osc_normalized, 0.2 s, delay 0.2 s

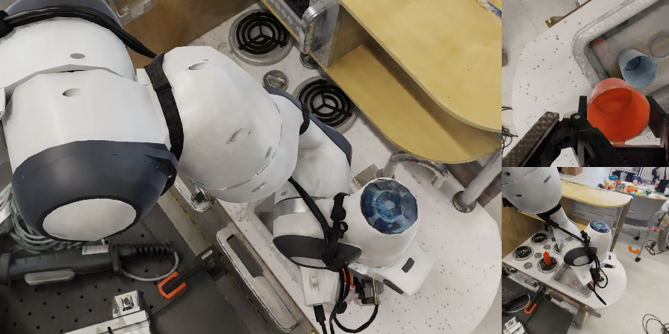R 553 -250 84, 2 0 -100, 47 88 1, 58. Camera 267 -369 1144, 22 32 -92, 83 -55 0

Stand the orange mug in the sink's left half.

[0.044, 0.279, -0.105, 0.000, -0.002, -0.282, 0.60]
